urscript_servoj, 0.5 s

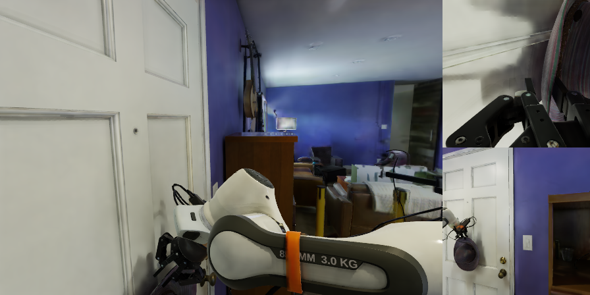R joints -36 -67 67 -146 77 137 -113, -280 450 -270, -16 65 -75, 12 -74 -66, 26. Camera -623 96 101, 87 47 -13, 47 -88 -3
servoj([-0.6202, -1.1633, 1.1761, -2.5551, 1.3385, 2.3924, -1.9732])
rq_move(179)

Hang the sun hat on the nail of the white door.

servoj([-0.6230, -1.1537, 1.1826, -2.5526, 1.3327, 2.3993, -1.9836])
rq_move(180)
